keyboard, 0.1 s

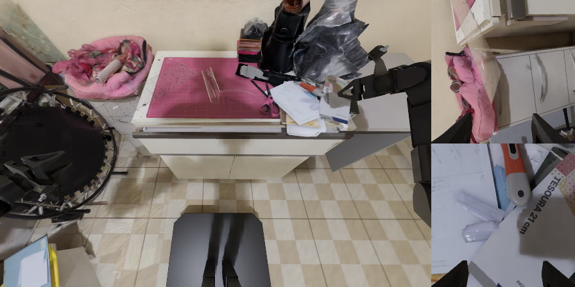R 473 354 415, -17 81 56, 96 0 30, 55. L -473 421 183, 30 41 86, -13 91 -39, 45. Base. Camera 483, 0 87 50, 100 -1 0

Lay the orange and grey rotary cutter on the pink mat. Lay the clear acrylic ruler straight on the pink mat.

R> x1 L> x1 B 5 0 0.0
